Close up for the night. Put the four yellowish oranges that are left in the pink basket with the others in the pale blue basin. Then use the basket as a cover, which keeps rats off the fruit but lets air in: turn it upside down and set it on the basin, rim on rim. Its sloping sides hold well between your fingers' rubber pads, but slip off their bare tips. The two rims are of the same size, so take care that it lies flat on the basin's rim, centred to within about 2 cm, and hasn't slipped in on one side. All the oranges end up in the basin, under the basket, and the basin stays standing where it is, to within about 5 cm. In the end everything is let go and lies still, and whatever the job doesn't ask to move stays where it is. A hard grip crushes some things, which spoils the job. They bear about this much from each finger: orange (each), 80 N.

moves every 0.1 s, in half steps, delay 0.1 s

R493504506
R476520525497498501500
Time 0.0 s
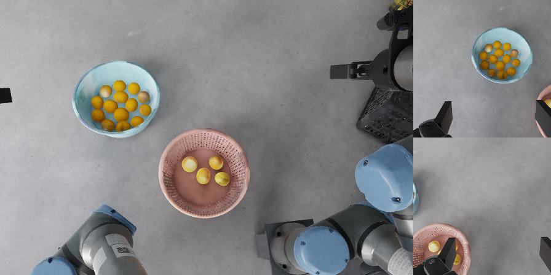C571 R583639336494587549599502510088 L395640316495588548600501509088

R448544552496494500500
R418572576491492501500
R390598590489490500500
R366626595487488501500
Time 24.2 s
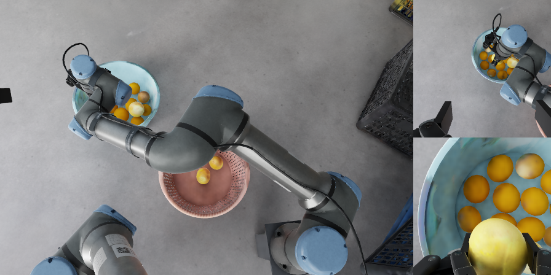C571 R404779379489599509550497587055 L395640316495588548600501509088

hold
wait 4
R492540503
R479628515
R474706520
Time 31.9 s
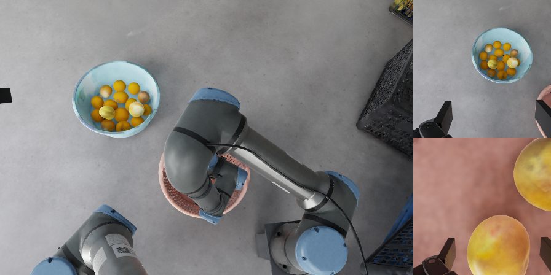C571 R510827312500600500598500482088 L395640316495588548600501509088

hold
hold
R500500500500500500460
R500500500500500500460
R500500500500500500460
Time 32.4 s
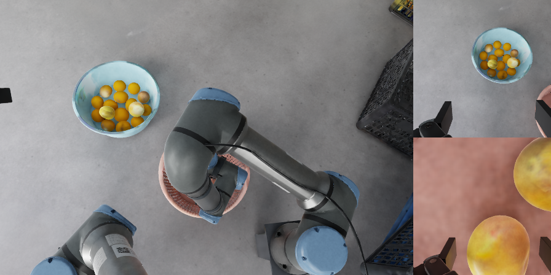C571 R510827312500600500598500482079 L395640316495588548600501509088

R500500500500500500460
R500500500500500500460
R500500500500500500460
R500500500500500500460
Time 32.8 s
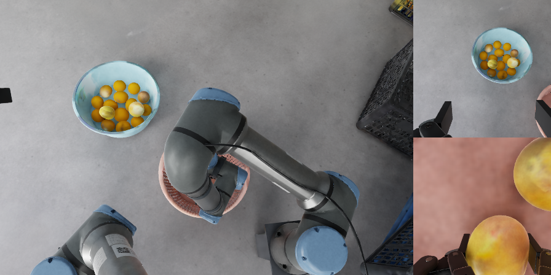C571 R510827312500600500598500482059 L395640316495588548600501509088

R500500500500500500460
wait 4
R500484500
R500468500
R500430500
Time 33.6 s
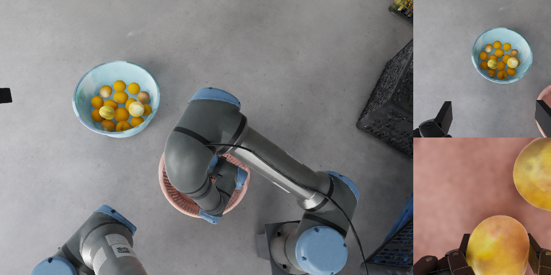C571 R510826312500600500598500482058 L395640316495588548600501509088

R500404500
R500386500
R499388502
R494390504
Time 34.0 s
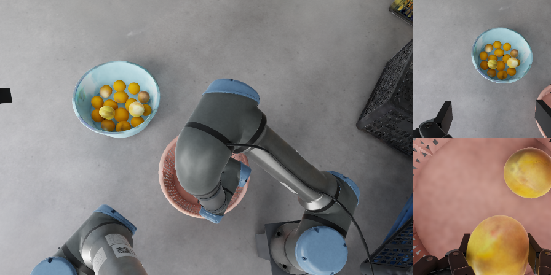C571 R510809312500600499598500482058 L395640316495588548600501509088

R490390509
R480392516
R475394522
R463400532
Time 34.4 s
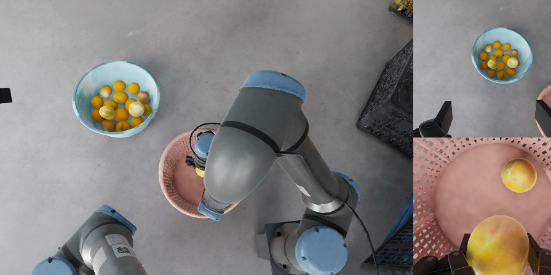C571 R508789314500600499598500482058 L395640316495588548600501509088

R455404540
R456422538
R463436532
R477468518
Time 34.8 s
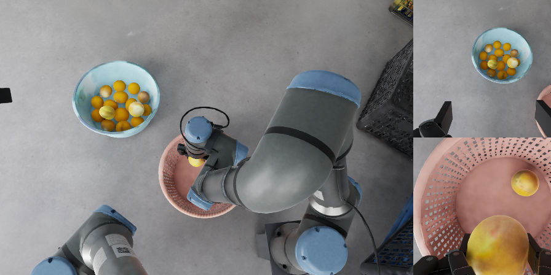C571 R501773321500600499598500482058 L395640316495588548600501509088

R490486509
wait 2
R494502504
R479502515502496501490
R457506534502492501490
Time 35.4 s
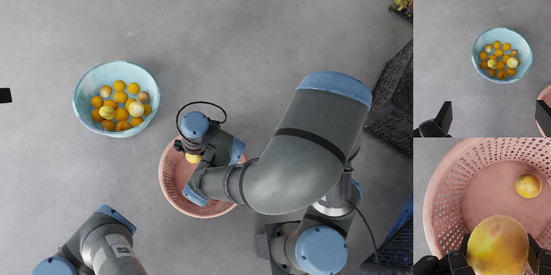C571 R498770323500600500598500482058 L395640316495588548600501509088

R435508555502486501490
R415512572502482501490
R400514586503478503490
R391516597503476503490
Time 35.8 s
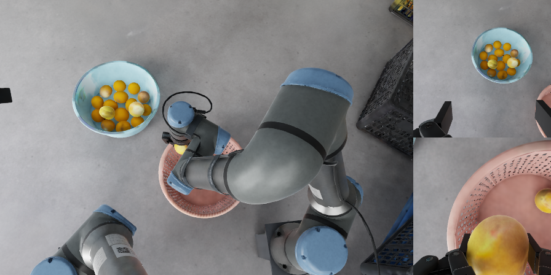C571 R485771333499600501600501491058 L395640316495588548600501509088

R386518610503474503490
R383518617504472502490
R384522625506470502490
R390522627506468502490
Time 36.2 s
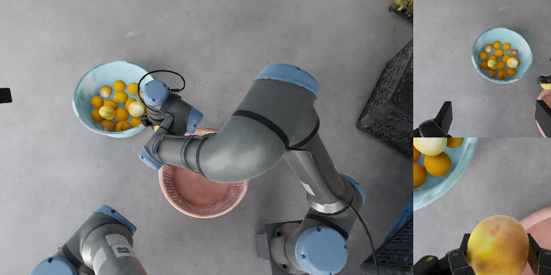C571 R464774353496600503600503508058 L395640316495588548600501509088

R396522627506468502490
R406522625506468501490
R415522623506470501490
R429522615506470501490
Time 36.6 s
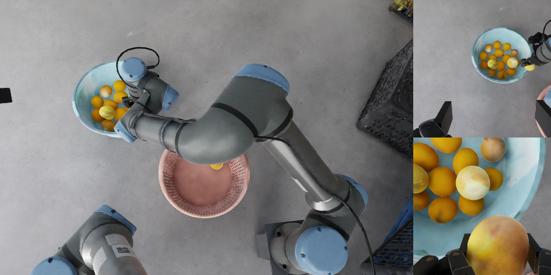C571 R445777377494600506596504529058 L395640316495588548600501509088

R439520607506472501490
R451520594506474501490
R462518584506478501490
R472516571504480500490
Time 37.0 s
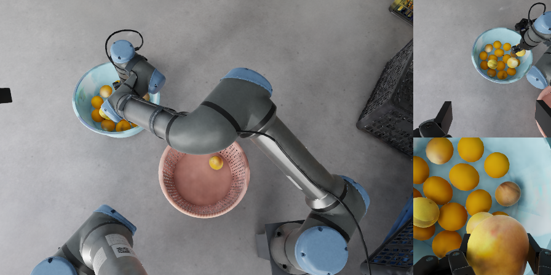C571 R434780396492599509589503545058 L395640316495588548600501509088

R479514554503484499490
R487512540503488499490
R494508524502492501490
R498506510
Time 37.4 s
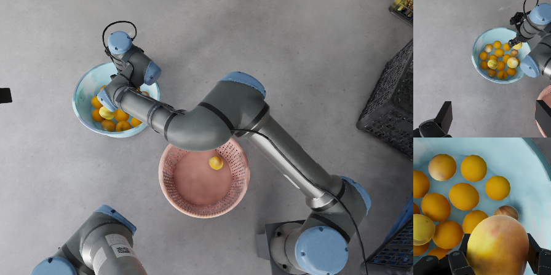C571 R430782406491599510584502554058 L395640316495588548600501509088

R499504502
hold
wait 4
R497518503
R488566512
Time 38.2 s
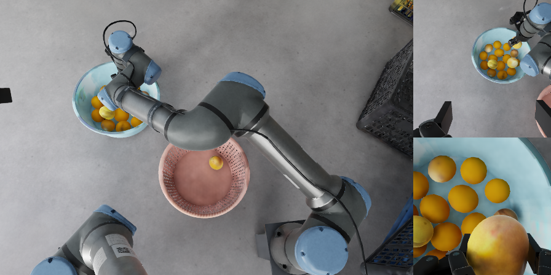C571 R430783407490599510584502555058 L395640316495588548600501509088

R481622518
R483660519
R493656512
R499614506
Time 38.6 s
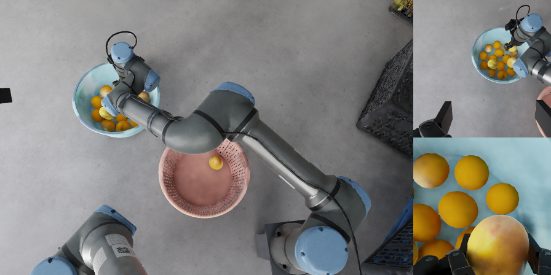C571 R427804409490599510584502555058 L395640316495588548600501509088

R502554501
R502514501
hold
hold
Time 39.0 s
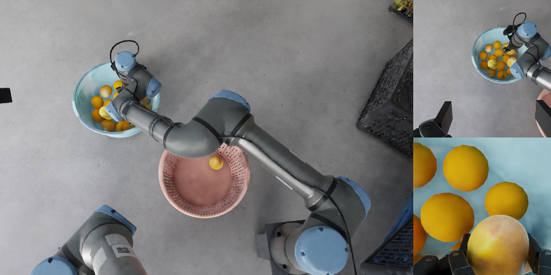C571 R426815410490599510584502555058 L395640316495588548600501509088

hold
R502498501500500500531
R500498500500500500531
R500496500500500500531
R500492500500500500522
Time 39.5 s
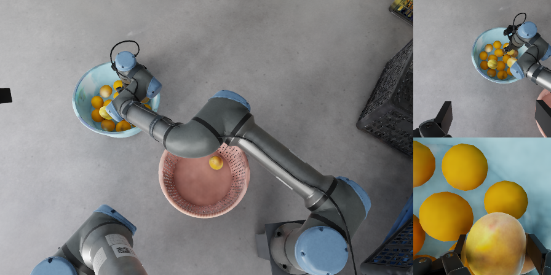C571 R427815410491599510584502555072 L395640316495588548600501509088

R501476498500500500510
R502464496
R504424495
R507394490
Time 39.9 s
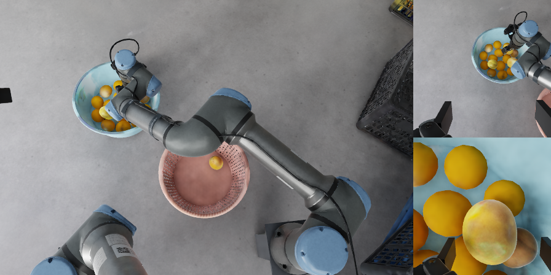C571 R427811409491599510584502555088 L395640316495588548600501509088

R511370485
R512372483
R519378476
R525380467
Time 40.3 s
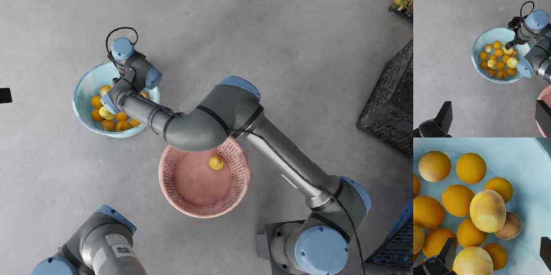C571 R430790407491599510584502555088 L395640316495588548600501509088

R536386457
R538388451
R537410455
R532426459
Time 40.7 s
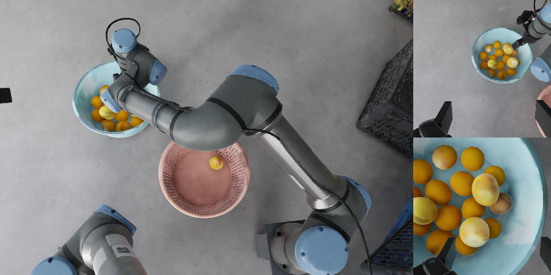C571 R436772400491599510584502555088 L395640316495588548600501509088

R518462477
R507480490
R496498500
R498500499
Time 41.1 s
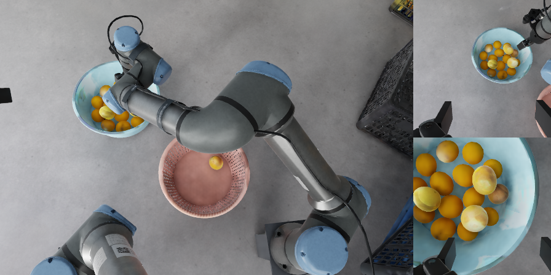C571 R440763395490599510584502555088 L395640316495588548600501509088

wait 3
R502502496
R508508492501494498500
R516516487501488498500
R526522480502480496500
R535526474502474496500
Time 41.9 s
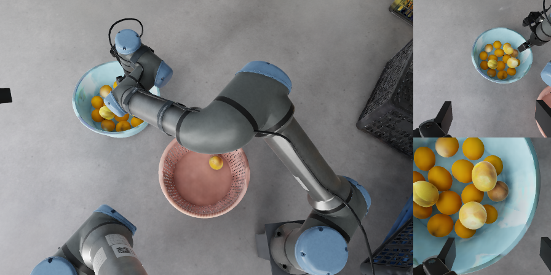C571 R442765393491599510581501559088 L395640316495588548600501509088

R546532468500466496500
R553536462500460496500
R563540455501456494500
R569542449502454494500
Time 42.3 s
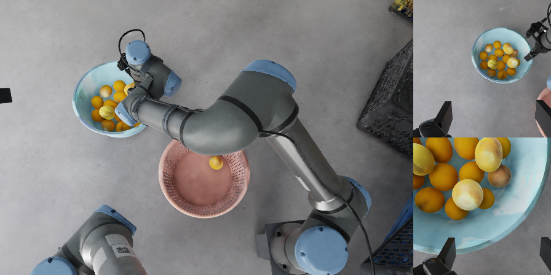C571 R450772387493599508566499575088 L395640316495588548600501509088

R579544442502450494500
R584542436501446494500
R593540431501444494500
R596536428501442494500
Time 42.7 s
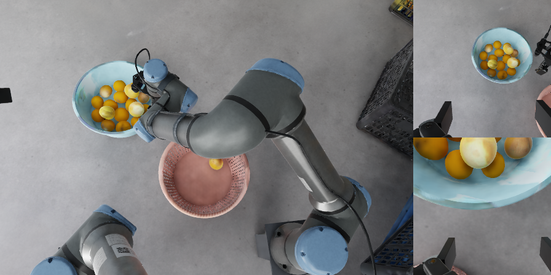C571 R465781375495600507539496592088 L395640316495588548600501509088

R600534423500442496500
R604530420500440496500
R604524418498442495500
R604518418498442495500
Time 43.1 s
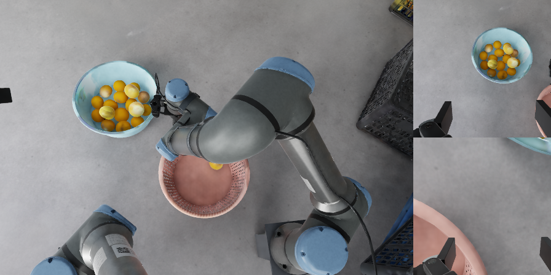C571 R484788360496600504502496600088 L395640316495588548600501509088

R602512419498446495500
R602508419499446497500
R596504423499450497500
R589500429499454497500
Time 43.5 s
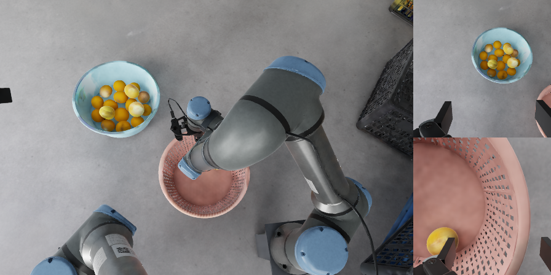C571 R503791345498600502467498594088 L395640316495588548600501509088

R579496436499458497500
R573492442498462499500
R561492450498468499500
R550492460498474499500
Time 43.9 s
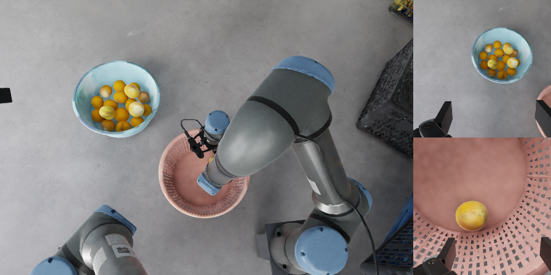C571 R518791333500600501443499582088 L395640316495588548600501509088

R536494472500482500500
R520494484500488500500
R507496494
hold
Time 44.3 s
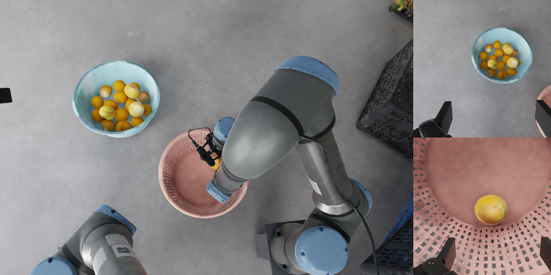C571 R525790328500600500435500576088 L395640316495588548600501509088

hold
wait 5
R499514502
R495552502
R493598501
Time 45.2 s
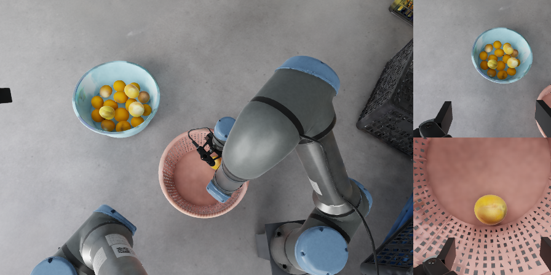C571 R524791328500600500434500575088 L395640316495588548600501509088

R497628497
R503626493
R506592492
R505546493
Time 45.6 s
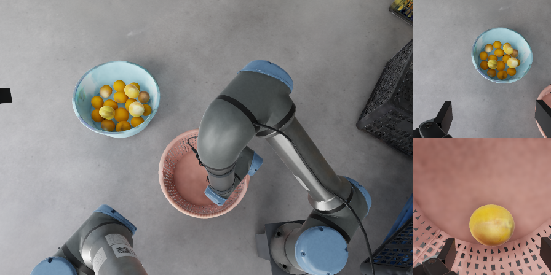C571 R524812328500600500434500575088 L395640316495588548600501509088

R503512499
hold
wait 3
R499526502
R500572500
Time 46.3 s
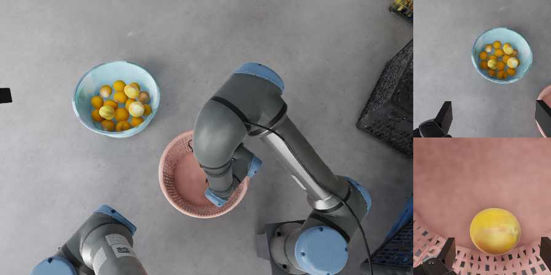C571 R524816327500600500434500575088 L395640316495588548600501509088

R500592500
R503560497
R501518498
hold
